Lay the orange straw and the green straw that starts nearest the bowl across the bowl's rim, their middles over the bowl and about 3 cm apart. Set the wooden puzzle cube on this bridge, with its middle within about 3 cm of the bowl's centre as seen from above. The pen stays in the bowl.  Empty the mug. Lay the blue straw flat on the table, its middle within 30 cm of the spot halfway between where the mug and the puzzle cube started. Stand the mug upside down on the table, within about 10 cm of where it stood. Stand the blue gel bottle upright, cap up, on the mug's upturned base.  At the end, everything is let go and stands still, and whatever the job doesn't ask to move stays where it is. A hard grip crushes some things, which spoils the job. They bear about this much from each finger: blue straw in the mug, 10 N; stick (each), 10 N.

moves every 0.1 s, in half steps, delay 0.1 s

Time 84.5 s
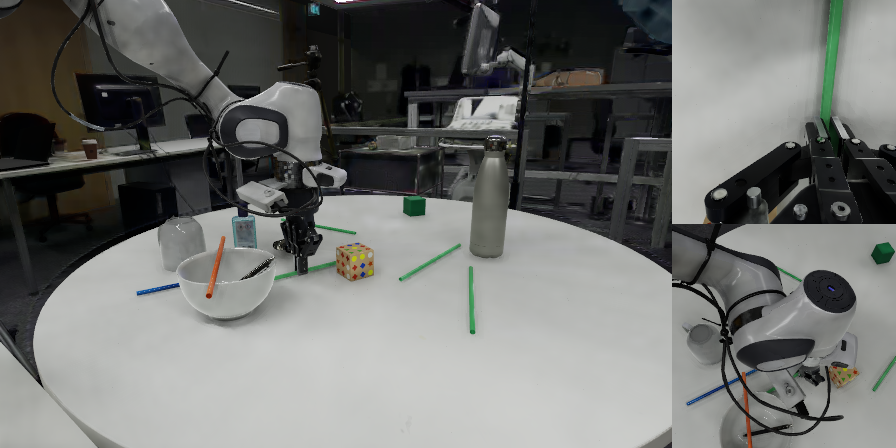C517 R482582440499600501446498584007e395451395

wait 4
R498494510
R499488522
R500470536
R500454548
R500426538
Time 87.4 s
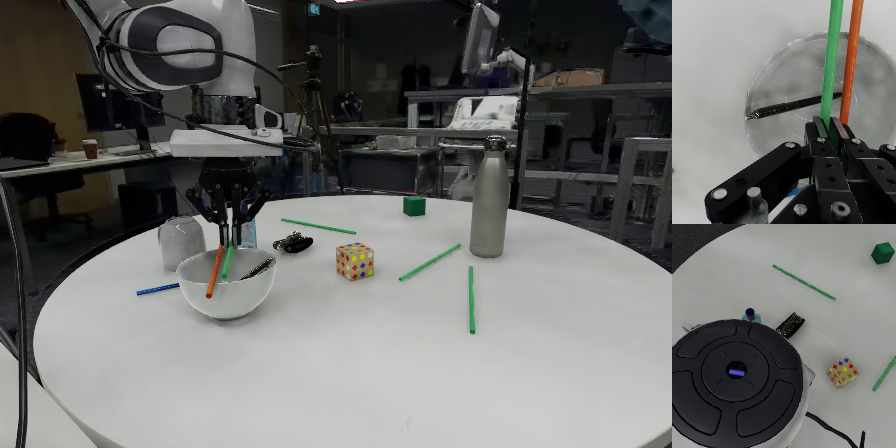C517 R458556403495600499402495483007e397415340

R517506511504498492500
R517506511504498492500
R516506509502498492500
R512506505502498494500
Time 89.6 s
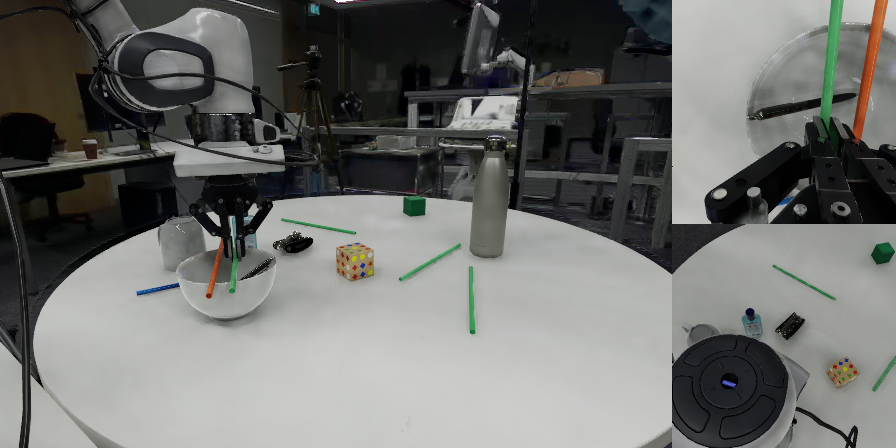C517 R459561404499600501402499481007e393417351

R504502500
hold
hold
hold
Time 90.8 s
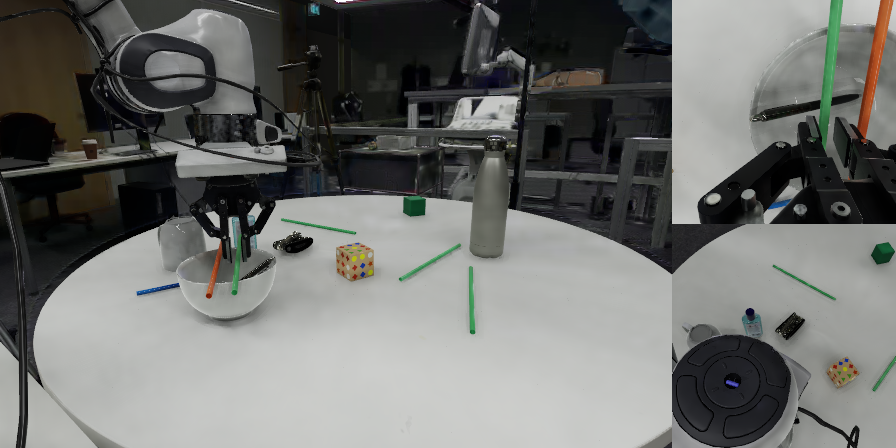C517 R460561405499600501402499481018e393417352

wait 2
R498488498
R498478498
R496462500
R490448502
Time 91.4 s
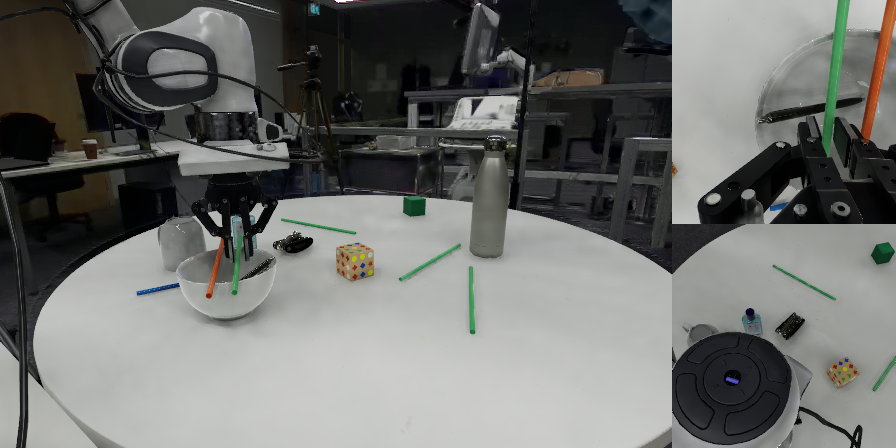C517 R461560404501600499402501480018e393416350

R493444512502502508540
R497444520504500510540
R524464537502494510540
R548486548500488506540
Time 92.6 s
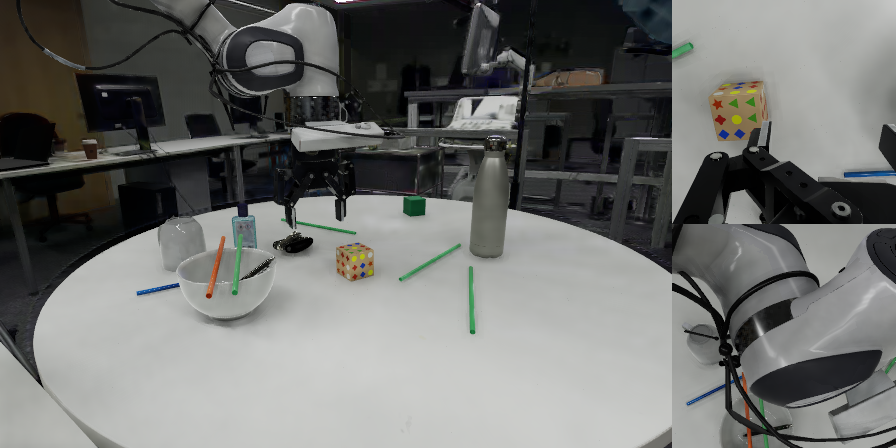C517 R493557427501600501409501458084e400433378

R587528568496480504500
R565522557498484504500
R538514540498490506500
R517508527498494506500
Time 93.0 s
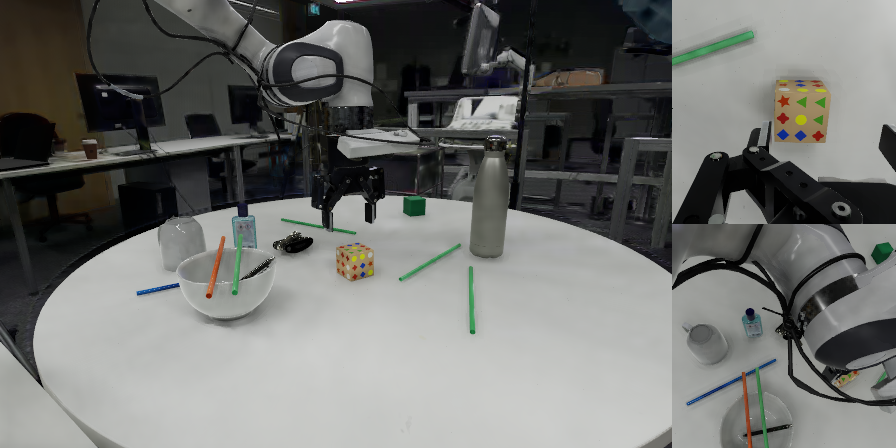C517 R506560435501600500414501449084e409444385

R505504516
R497500512
R494500508
R494498508
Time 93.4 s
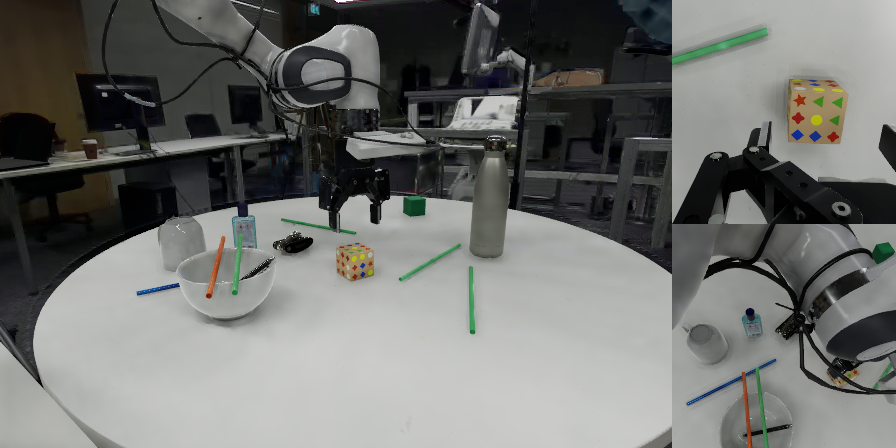C517 R508561437501600499415500448084e411447387

R496500506
R498500504
hold
hold
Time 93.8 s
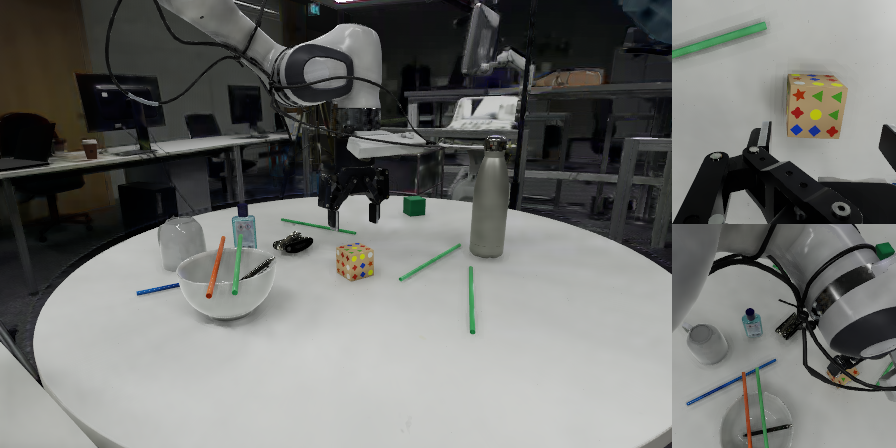C517 R507561438498600499415498447084e412447387

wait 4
R500510500500502500500
R500520500
R500542502502504500500
R502560502
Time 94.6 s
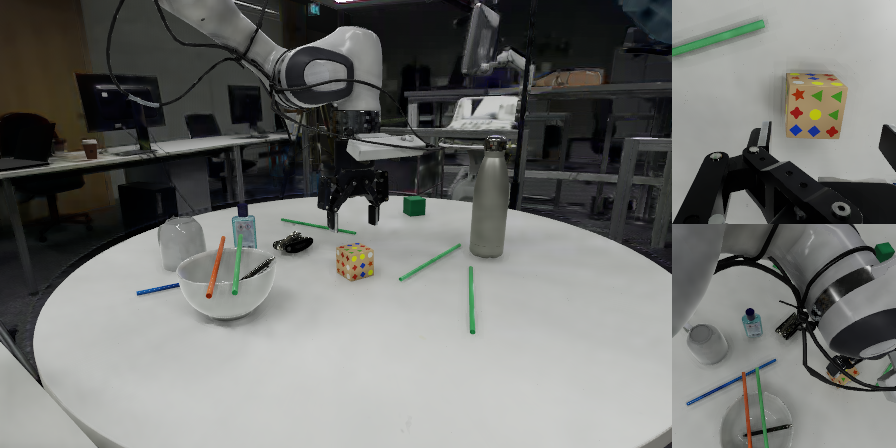C517 R507563438497600499415497448084e412448387

R506570502
R512574501500502494500
R514560503500502492500
R514548505502500492500
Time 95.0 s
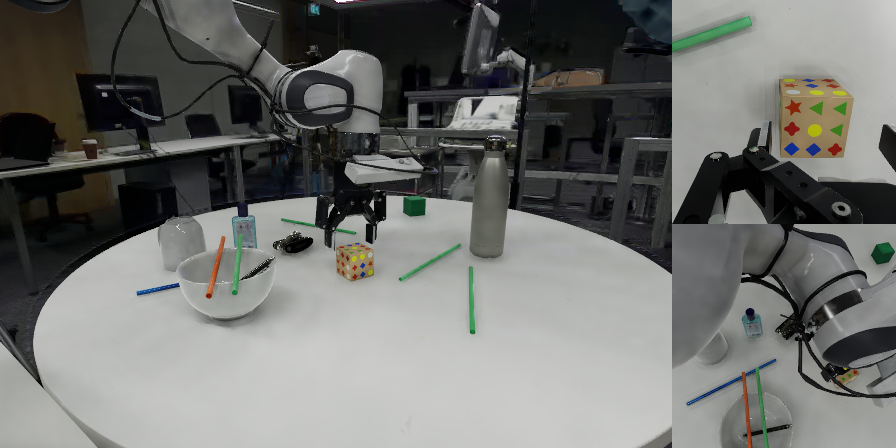C517 R505572438495600499414496449084e414452389

R514526505502500494500
R514510505502500494500
R514500505502500494500
R512498505502500494500
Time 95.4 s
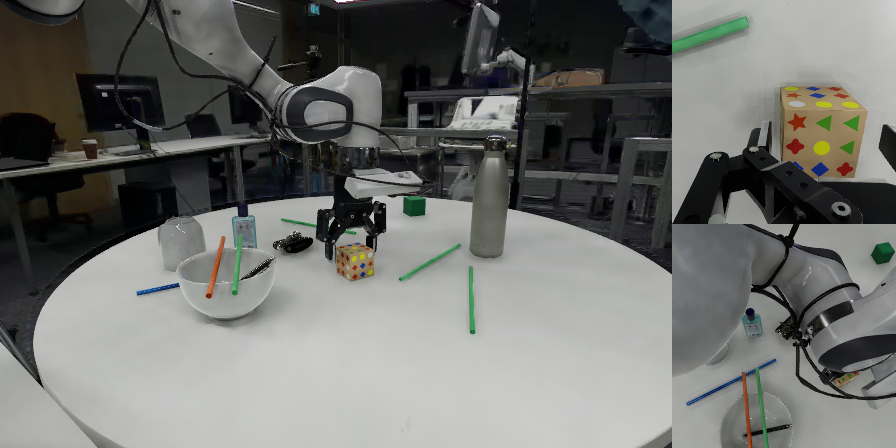C517 R506577438496600499414496449084e415455391

R510500504502500494500
R510500502
R508502502
R504502500
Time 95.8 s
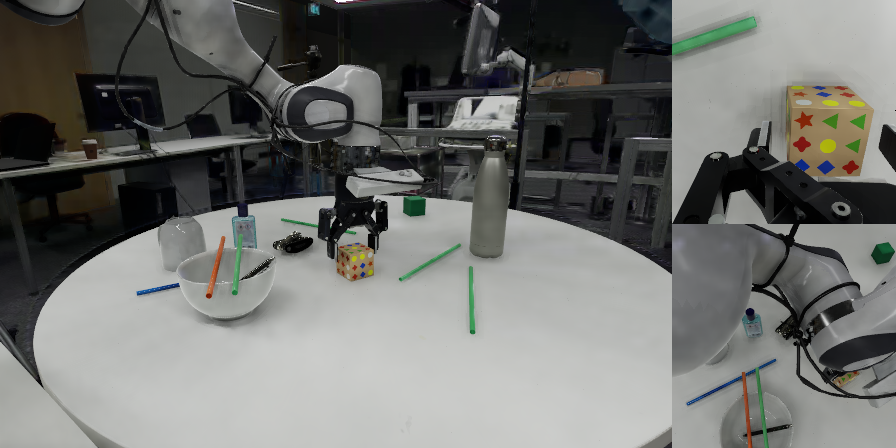C517 R507577438497600499414497449084e415455391

hold
R500502496
R498500496
R498500496
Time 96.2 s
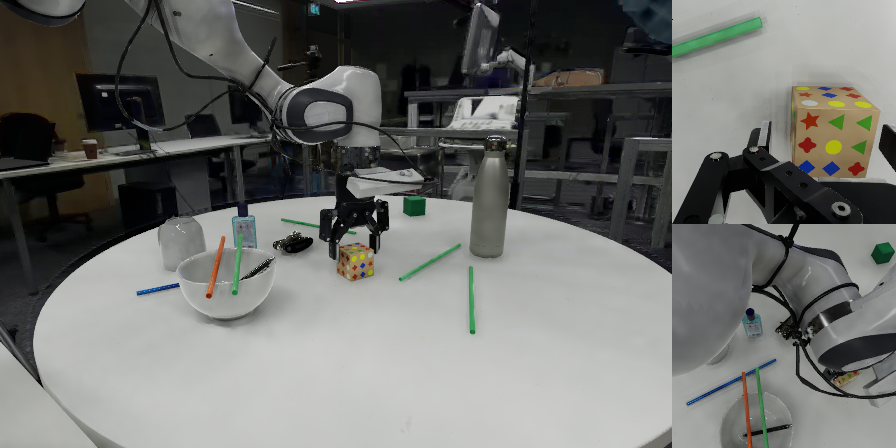C517 R507577439499600500414499449084e415455391

R498500496
R496500496
R496498496
R498498498
R498496498
R498496500
R498496500
R498496500
R498496500
R498496500
R498496500
R498496500
R498496498
R498498498500500500460
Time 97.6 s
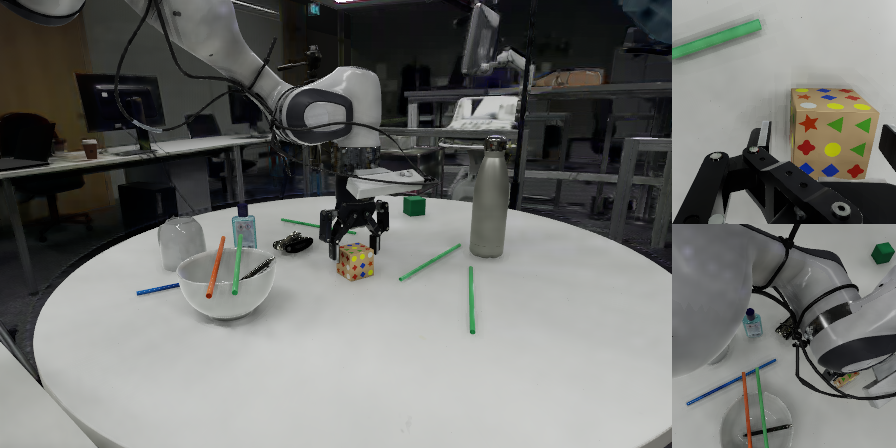C517 R507577438499600500414499449084e415455391

R498498498500500500460
R498500498500500500460
R498500498500500500460
R500500498500500500460
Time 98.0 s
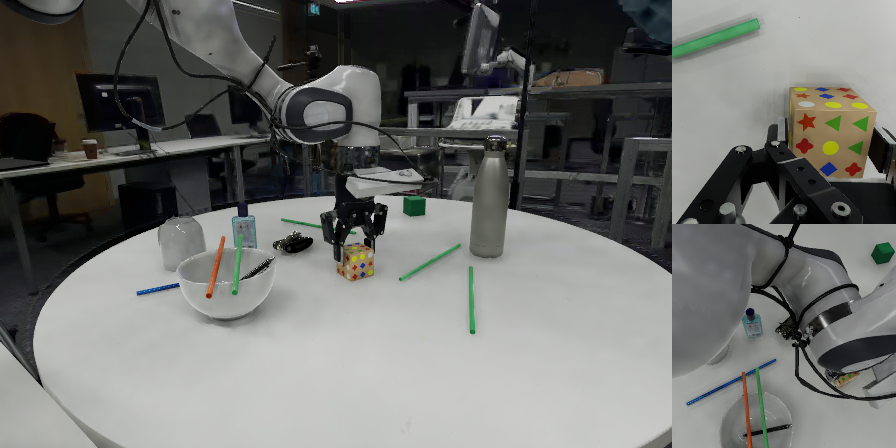C517 R507577438499600500414499449061e415455390

R500500500500500500460
R500500500500500500460
R500500500500500500460
R500486500
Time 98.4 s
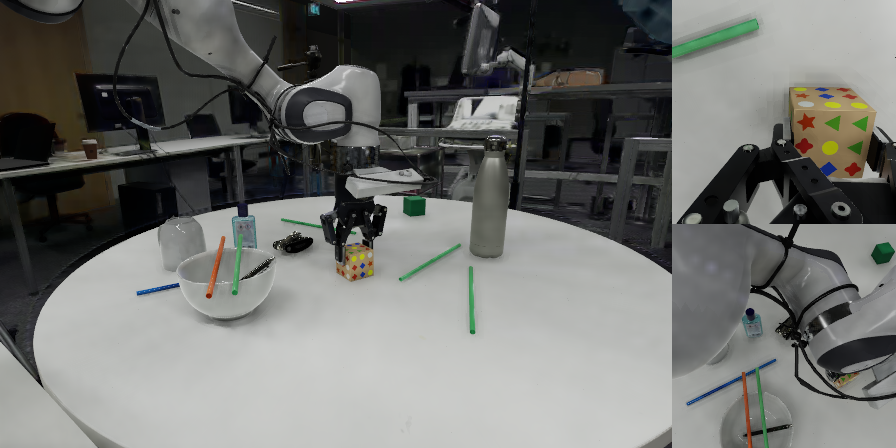C517 R507577438499600500414499449054e415454390

R500470500
R496438498
R492408494
R463386476500508502490
R434374457498514504490
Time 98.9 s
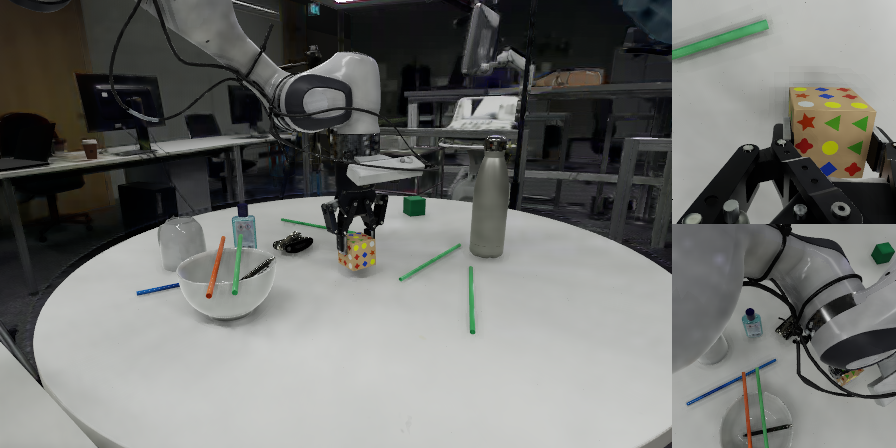C517 R508569439501600501414501448054e413450388

R395392435498520506490
R366416418498524506490
R348440407500526508490
R346456403502528504490
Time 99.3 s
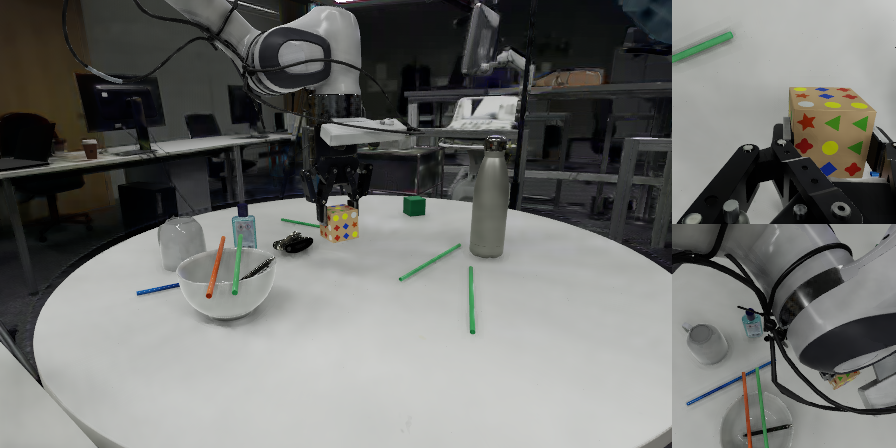C517 R497554431500600499410500456054e404436379

R348462403502528504490
R350462403504528502490
R354462408508528504490
R356460414510528504490
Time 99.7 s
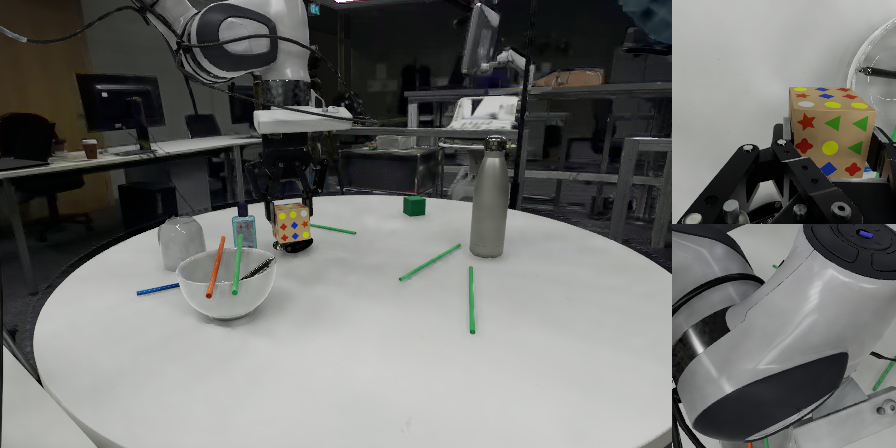C517 R477550416501600495406500467054e395422361

R373470430514526507490
R389476445516524509490
R428496467516520507490e519492375
R463514480512516505490e506498450
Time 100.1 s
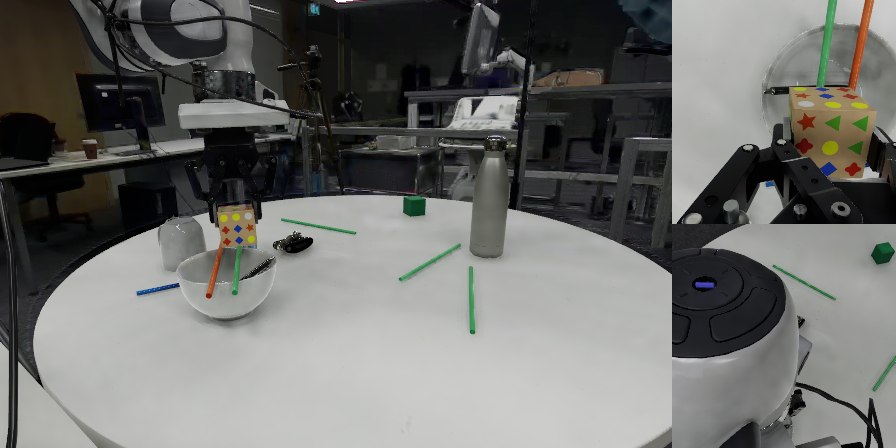C517 R458548405500600497403499476054e398414334

R493516488506512502490
R514512491500510498490
R522504495498510498490
R526500497498510498490
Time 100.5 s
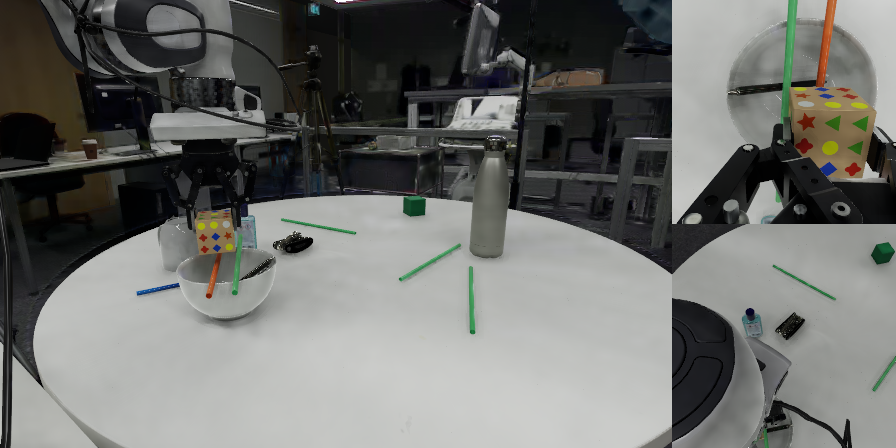C517 R452550404498600501403498477054e398414326

R528500495498510498490
R528500495498510498490
R526500495498510498490
R522500499498506500490
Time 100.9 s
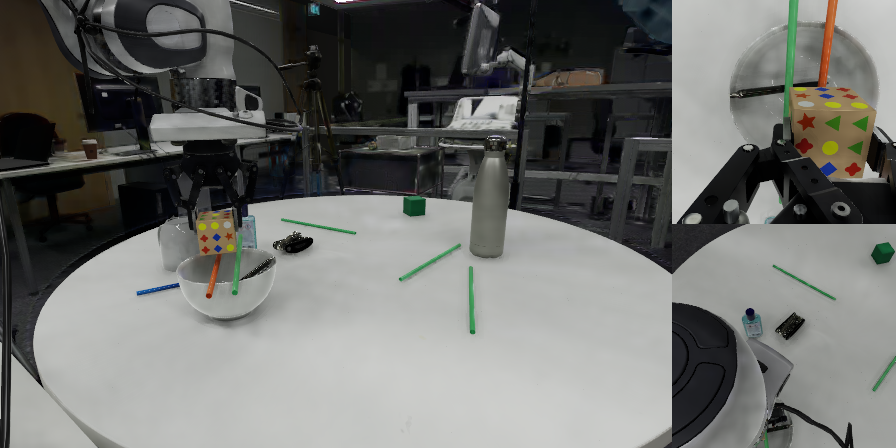C517 R453550403498600501402499479054e398414327

R516498503
R510498504
R504500502
R500500500
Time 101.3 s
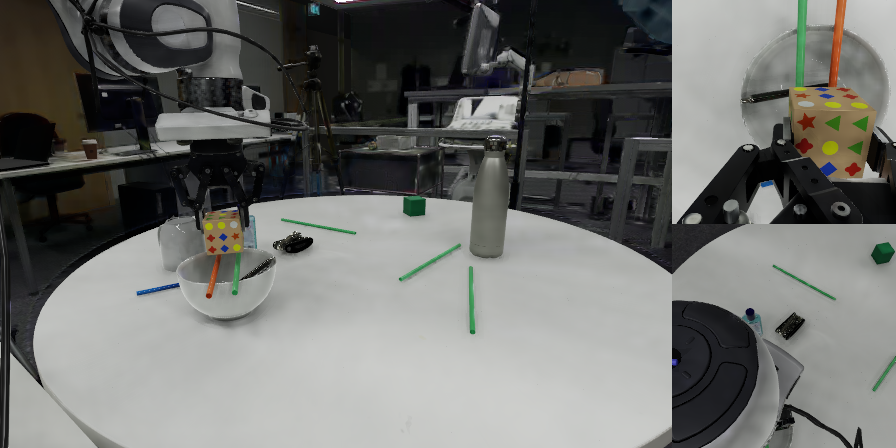C517 R456550403499600501402499483054e398414329

R496498500
R494498500
R494498500
R494498498
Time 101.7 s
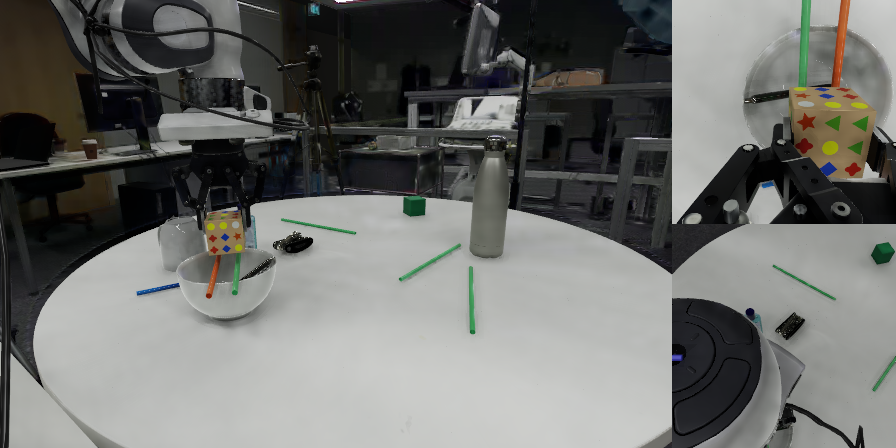C517 R456550404499600501402499482054e398414329

R496498498
R496498498
R496498498
R496496500
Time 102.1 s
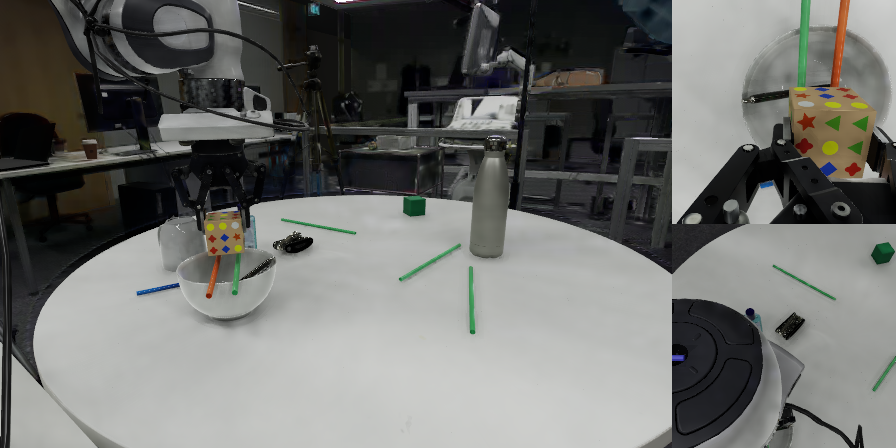C517 R456550403499600500402499481054e398414329

R496496500
R498496500
hold
hold
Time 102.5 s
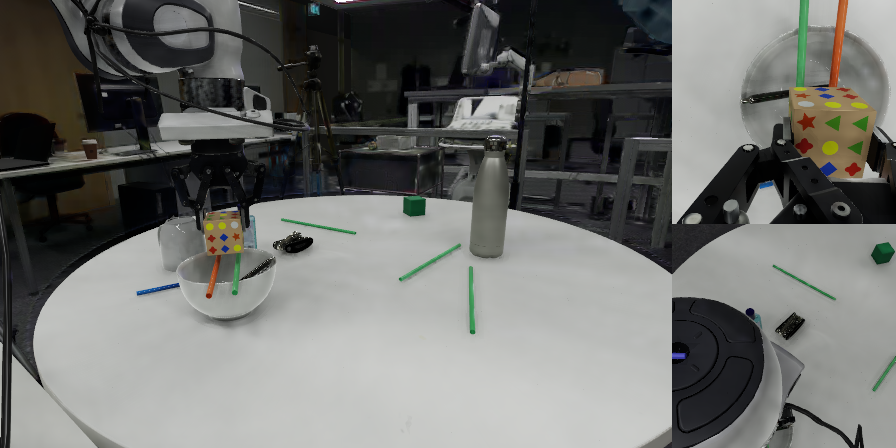C517 R456550403498600500402498481054e398414329

hold
hold
hold
R500508498
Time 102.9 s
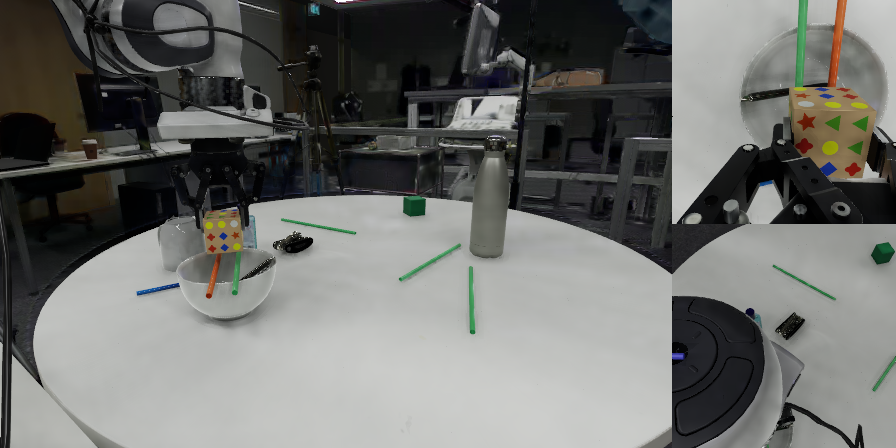C517 R455549404498600501402498481054e398414329

R500514498
R500518498
R498524500
R500530500
R502532500
R504528500
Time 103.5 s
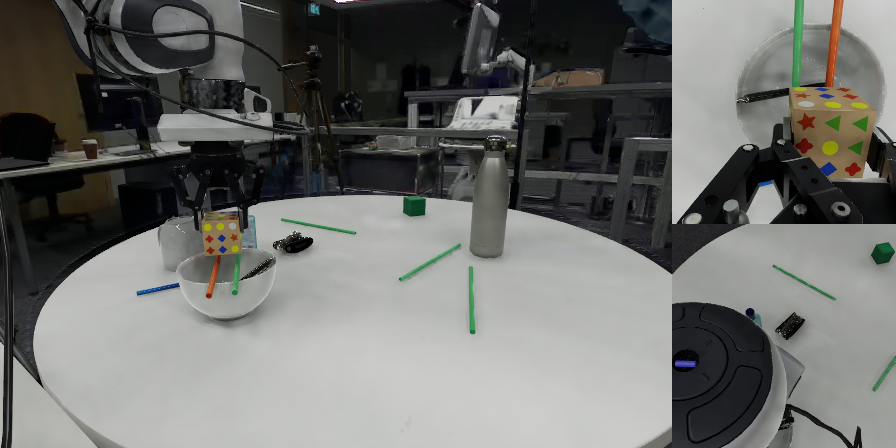C517 R455550403496600501402496482054e398414330

R508522502500500494490
R508518502500500492490
R508516504502500494490
R508514504502500494490
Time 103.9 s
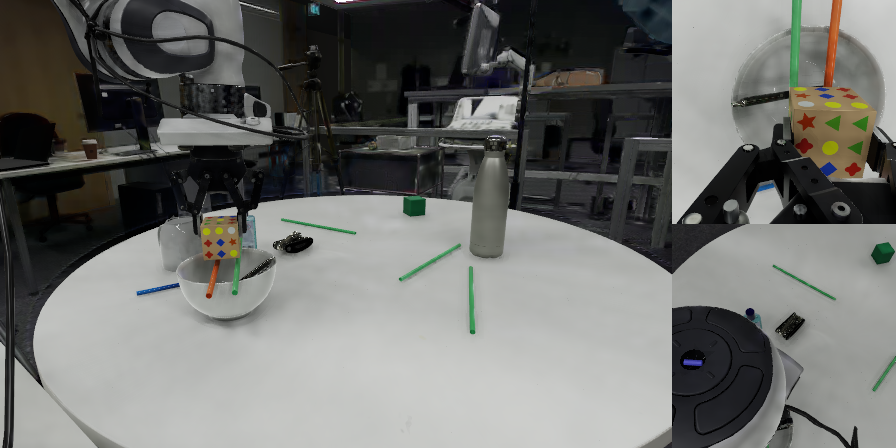C517 R454552403496600500402496481054e398414331

R506514502
R504510500
R502506500
hold
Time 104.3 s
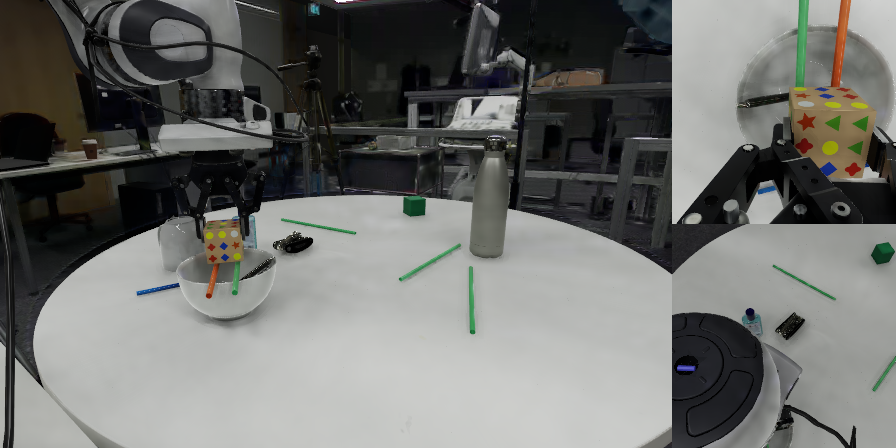C517 R455553403499600500402499481054e398414334

hold
hold
hold
R498498500500500500526
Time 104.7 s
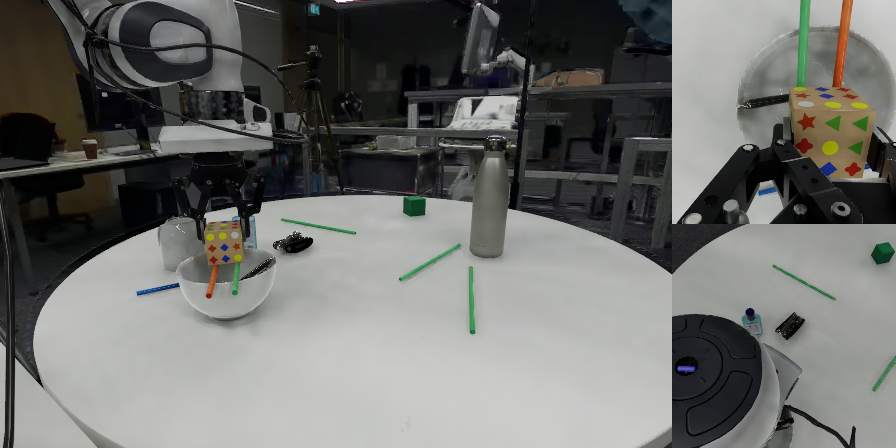C517 R456554403499600500402499481054e398414334

R498496500500500500526
R498496500500500500526
R498496500500500500519
R498496500500500500510
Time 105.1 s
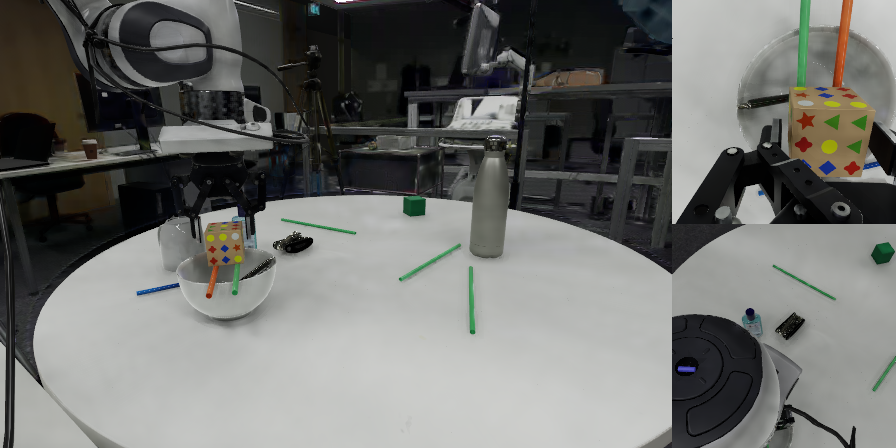C517 R456554403499600500402499481074e398414334

hold
hold
hold
hold
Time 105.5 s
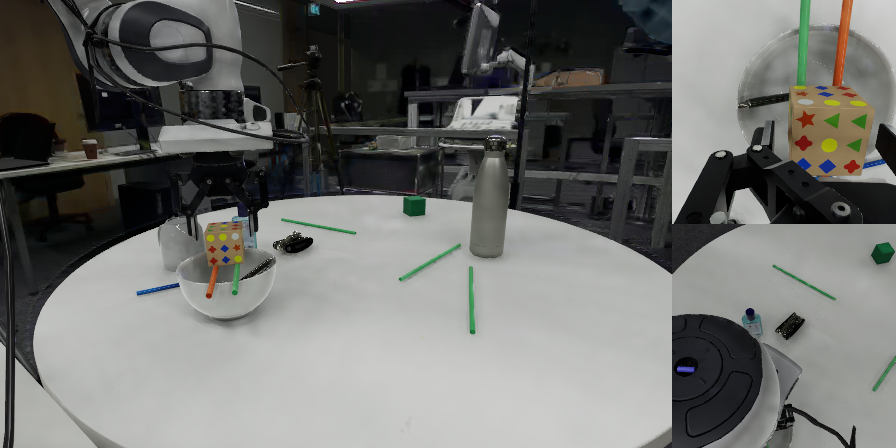C517 R455554404499600501402499481080e398414334

hold
hold
hold
hold
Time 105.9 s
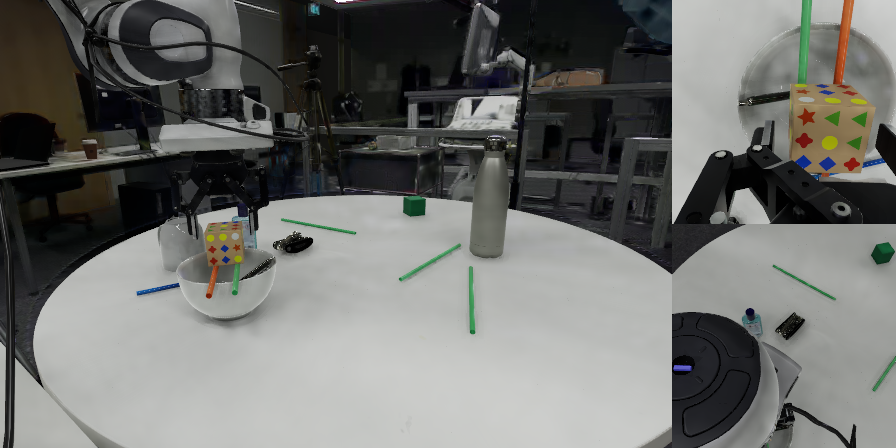C517 R456553404499600501402499481080e398414333

R498492496
R498480498
R498456498
R500434498
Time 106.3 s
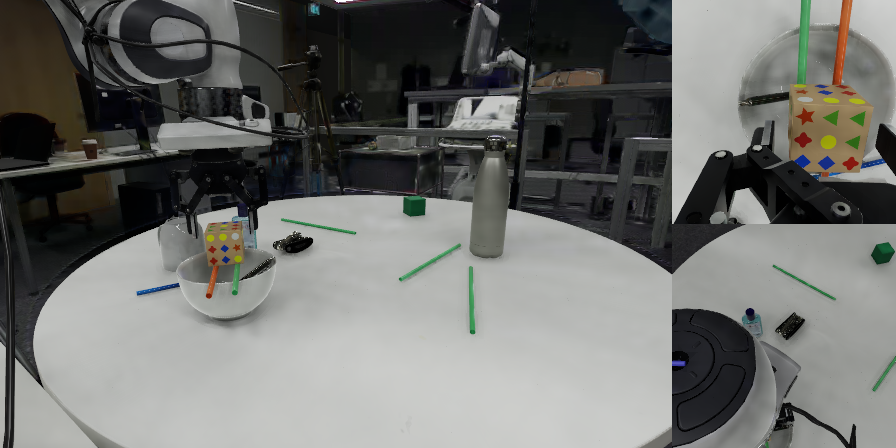C517 R455552404500600500402500481080e398414332

R500424510502502502466
R501422524502502502466
R498444552502502502469
R495468578498502502479
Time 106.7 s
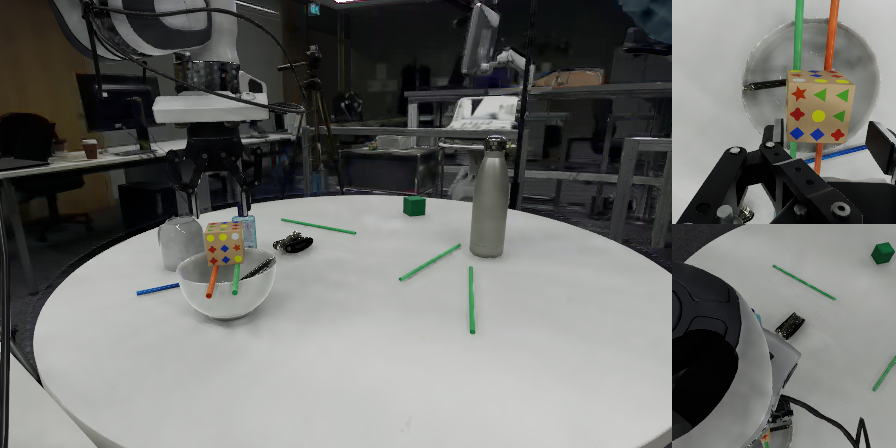C517 R455543406499600502402499481062e398414324

R491492609496502500488
R488506633494500500500
R493516648490498498500
R501522654490496496500
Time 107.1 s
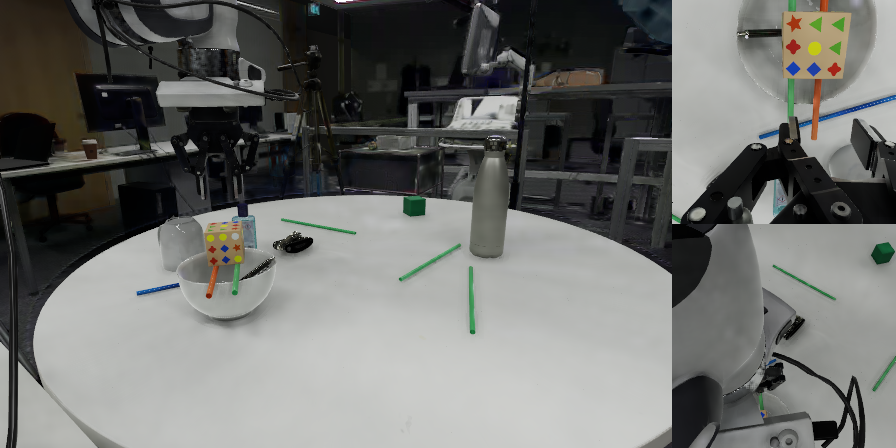C517 R451539420497600505401498484046e397414331

R505526658488496495500
R507528658490496494500
R505528660490496494500
R503528660492494496500
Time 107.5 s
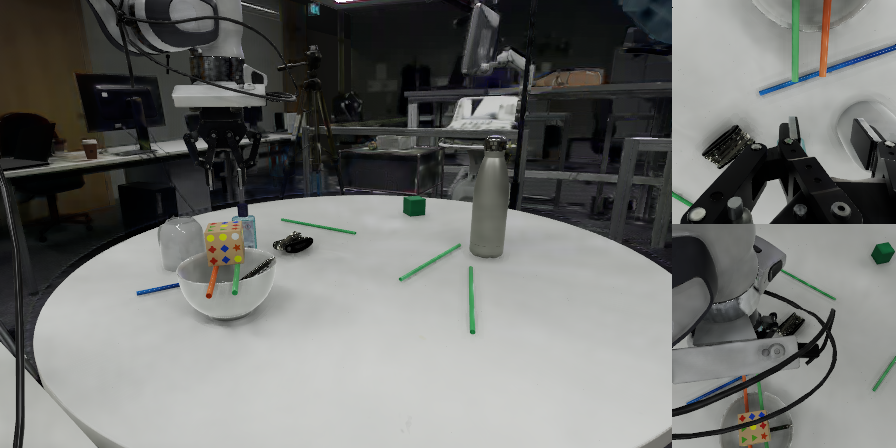C517 R449540441497600504401498485046e390417353

R502526646492494498500e476574641
R504528632494494498500e489574623
R507528604494496500500
R506526584
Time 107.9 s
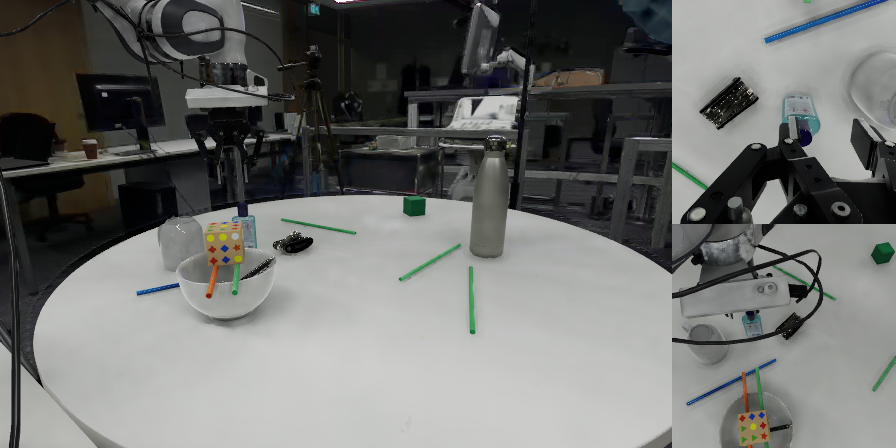C517 R447541461500600502401500483046e386424369

R505524558
R502522538
R499520526
R497520518
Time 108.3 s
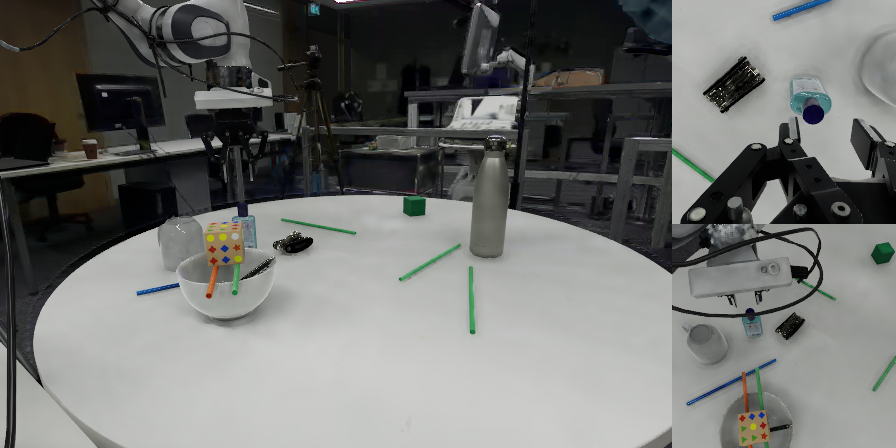C517 R448541467501600501402501483046e386428376

R497518516
R495518516
R499518514
R500514510
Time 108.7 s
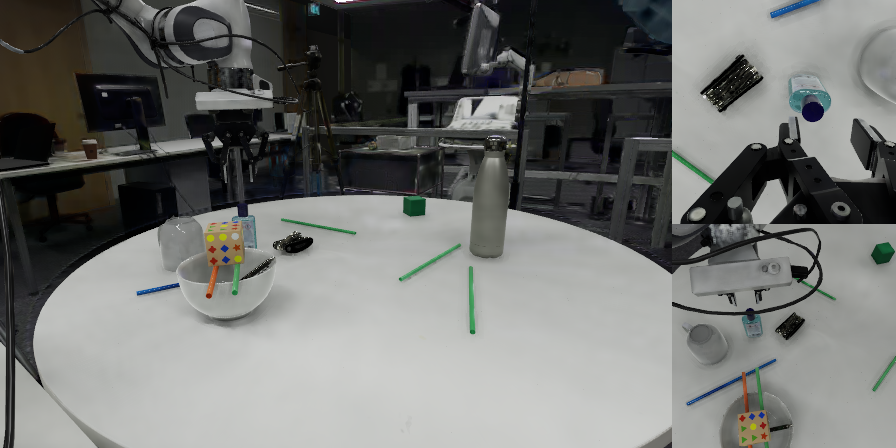C517 R448542468499600501401500483046e386429377

R500508506
hold
hold
R500494498
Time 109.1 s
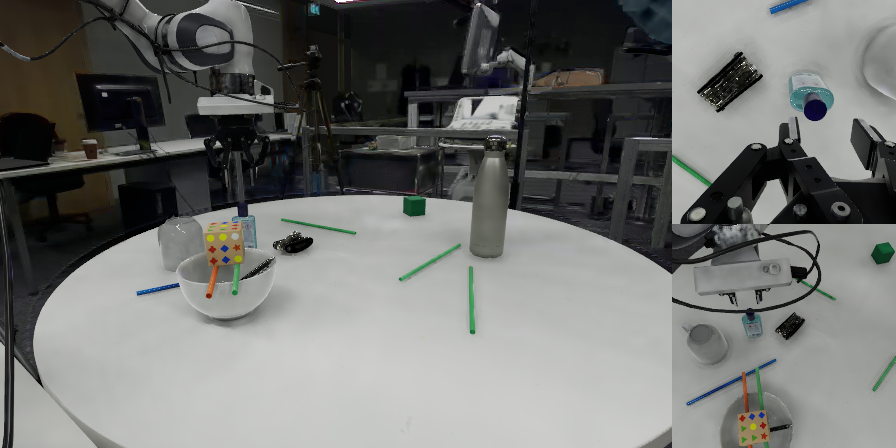C517 R448544470499600500401499483046e386431379

R500496496
R498496496
R498498496
R496498496
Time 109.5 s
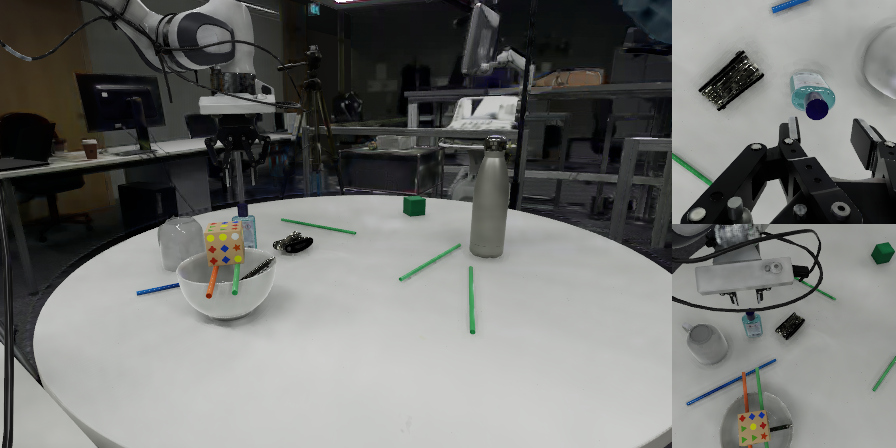C517 R448544470499600500402499483046e386431379

R496498496
R496498496
R496498496
R496498496
R496498496
R496498496
R498500496
R498500496
R498502496
hold
